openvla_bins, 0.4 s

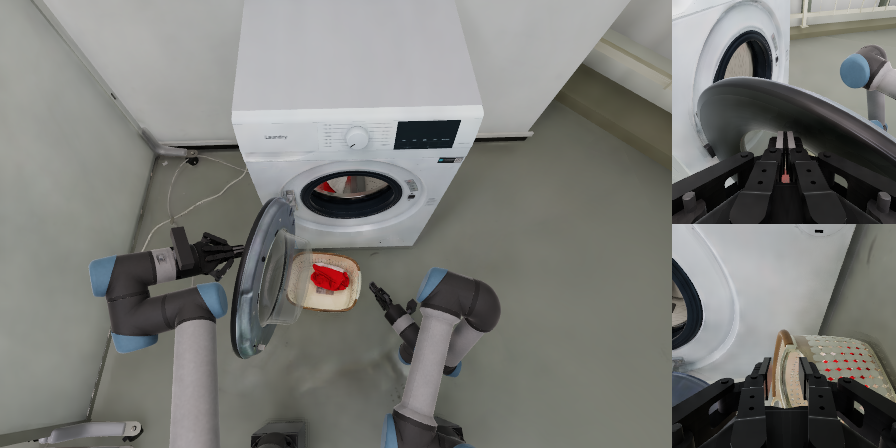R 147 248 1310, -57 -66 49, 11 53 84, 25. L -242 68 843, 79 -13 61, 42 82 -38, 1. Camera 1468, 0 -41 -91

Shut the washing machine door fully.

128 128 128 128 128 128 76 146 131 126 128 123 117 1
